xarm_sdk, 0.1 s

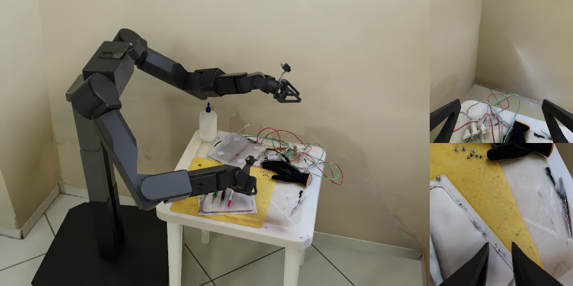R 537 -140 52, 46 42 -79, 83 -51 22, 27. L 693 167 303, 94 -9 -33, 0 -97 26, 99. Camera 550 -1547 1232, -9 82 -56, 99 11 0
right.set_servo_cartesian([537.2, -139.5, 52.1, 164.6, -35.4, 67.5])
right.set_gripper_position(232)
left.set_servo_cartesian([693.3, 166.7, 302.6, 142.2, -65.0, 35.2])
left.set_gripper_position(845)

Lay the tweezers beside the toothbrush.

right.set_servo_cartesian([575.6, -147.7, 60.5, 167.2, -38.1, 59.2])
right.set_gripper_position(274)
left.set_servo_cartesian([693.2, 166.8, 302.5, 142.1, -65.1, 35.3])
